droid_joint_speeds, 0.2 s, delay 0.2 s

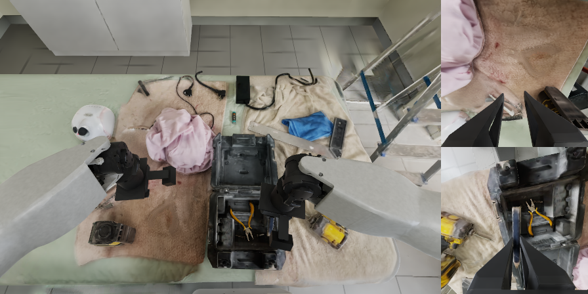R joints -51 -37 78 105 26 12 86, 434 -31 98, -13 5 -99, 21 98 2, 12. L joints 42 63 -65 -103 -12 40 71, 499 319 92, 1 0 -100, -100 -7 -1, 36. Camera 328 111 678, 46 -1 -89, 0 -100 1

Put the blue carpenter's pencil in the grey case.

[-0.05, 0.08, 0.11, -0.05, 0.07, 0.18, -0.05, 0.93, -0.10, 0.03, 0.11, 0.14, 0.17, 0.19, -0.17, 0.60]
